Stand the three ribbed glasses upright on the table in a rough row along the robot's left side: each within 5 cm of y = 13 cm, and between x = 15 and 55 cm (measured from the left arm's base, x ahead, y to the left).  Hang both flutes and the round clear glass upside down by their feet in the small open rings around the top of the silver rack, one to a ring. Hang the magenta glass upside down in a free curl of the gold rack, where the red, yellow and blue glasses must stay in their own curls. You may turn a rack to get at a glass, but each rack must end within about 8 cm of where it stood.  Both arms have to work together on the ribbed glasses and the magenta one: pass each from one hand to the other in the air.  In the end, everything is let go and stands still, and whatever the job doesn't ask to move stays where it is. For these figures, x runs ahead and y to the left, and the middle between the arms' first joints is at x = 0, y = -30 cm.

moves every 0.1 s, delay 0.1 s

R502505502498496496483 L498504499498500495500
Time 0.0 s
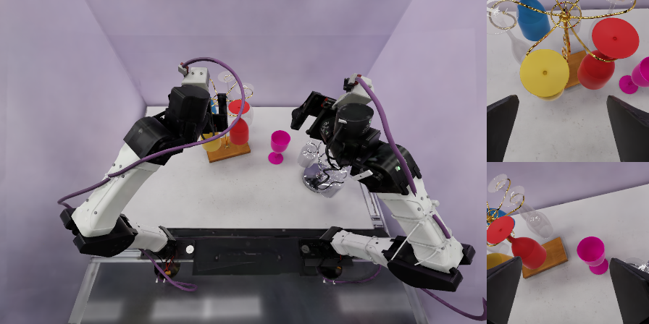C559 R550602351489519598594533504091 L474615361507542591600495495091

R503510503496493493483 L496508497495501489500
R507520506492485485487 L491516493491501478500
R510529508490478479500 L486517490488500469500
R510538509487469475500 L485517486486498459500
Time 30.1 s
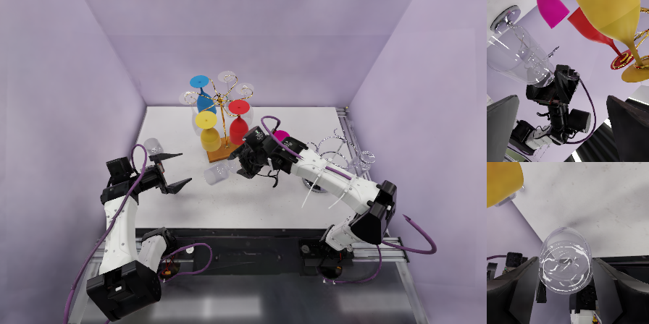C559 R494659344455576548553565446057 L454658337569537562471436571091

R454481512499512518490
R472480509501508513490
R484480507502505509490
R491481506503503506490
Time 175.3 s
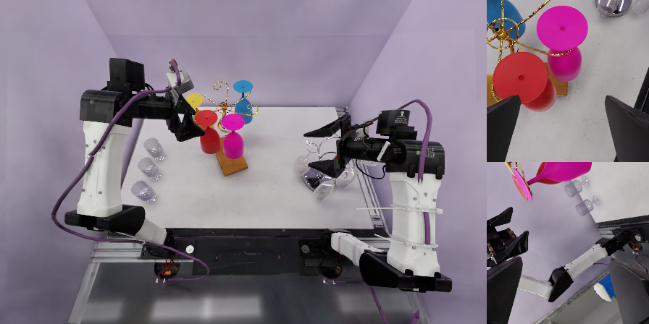C559 R551620334434552554525583450091 L470616356579549538544499410088

done
